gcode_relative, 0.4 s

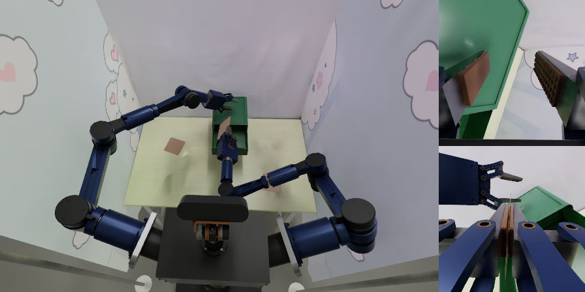R 499 -32 316, 99 -1 -16, -10 -84 -54, 1. L 679 -48 286, 38 -66 -64, 32 -56 77, 45. Camera -187 -29 1282, 52 3 -85, 4 -100 -1

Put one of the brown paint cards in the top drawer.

T1 G91 G1 X0.4 Y1.7 Z-4.4 A-0.8 B0.4 C0.7 S0.0
T2 G91 G1 X0.0 Y0.0 Z0.0 A0.0 B0.0 C0.0 S45.0
